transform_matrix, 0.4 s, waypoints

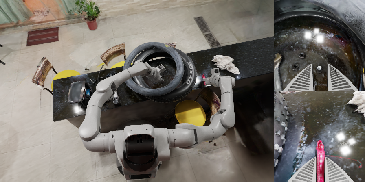R 571 -632 21, 55 -4 -83, -8 -100 -1, 16. L 569 -241 68, 23 -51 -83, -91 -42 0, 33. Camera -130 14 1231, 46 -2 -89, -6 -100 -1
right matrix: 0.829 -0.081 0.554 0.571 -0.070 -0.997 -0.040 -0.632 0.555 -0.005 -0.832 0.021; gripper: 0.016
left matrix: 0.353 -0.906 0.232 0.569 -0.752 -0.423 -0.506 -0.241 0.557 0.004 -0.831 0.068; gripper: 0.033

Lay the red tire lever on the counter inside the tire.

right matrix: 0.818 -0.081 0.569 0.570 -0.077 -0.997 -0.031 -0.626 0.570 -0.019 -0.821 0.049; gripper: 0.010
left matrix: 0.394 -0.874 0.285 0.568 -0.678 -0.486 -0.552 -0.226 0.621 0.024 -0.783 0.098; gripper: 0.034
